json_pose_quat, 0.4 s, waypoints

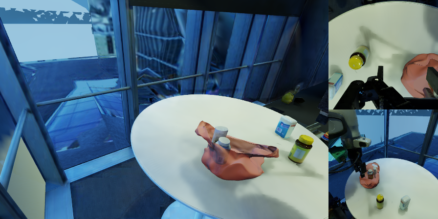R 355 -38 252, 4 -6 -100, 12 99 -6, 68. Camera 273 532 458, 75 -47 -47, -52 -86 3
{"arm": {"position": [0.355, -0.038, 0.252], "rotation": [0.021, 0.060, 0.998, -0.030], "gripper": 0.068}}

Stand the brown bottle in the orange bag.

{"arm": {"position": [0.399, -0.168, 0.153], "rotation": [-0.001, 0.091, 0.996, 0.000], "gripper": 0.067}}
